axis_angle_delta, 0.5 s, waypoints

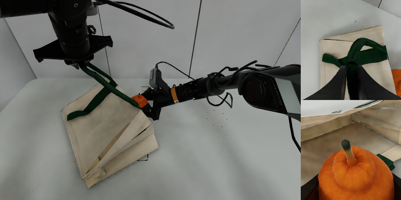R 437 47 69, 3 92 -39, 100 -4 -1, 66. L 397 185 272, 49 29 -82, 48 -88 -3, 13. Camera 15 -12 496, 73 2 -69, 2 -100 -1

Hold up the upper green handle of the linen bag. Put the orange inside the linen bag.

right position: -1.1 4.8 -1.5; rotation: -0.47 0.29 0.84 2.2; gripper: 6.1
left position: 0.0 0.0 0.0; rotation: -0.59 -0.65 -0.48 0.1; gripper: 0.7
